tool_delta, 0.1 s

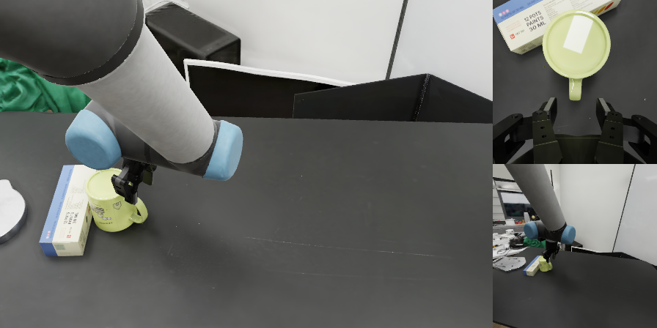R -195 700 651, -16 98 7, 42 1 91, 45. Camera 821, 0 70 71, 100 0 0

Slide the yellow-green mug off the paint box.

R502500503500496500501
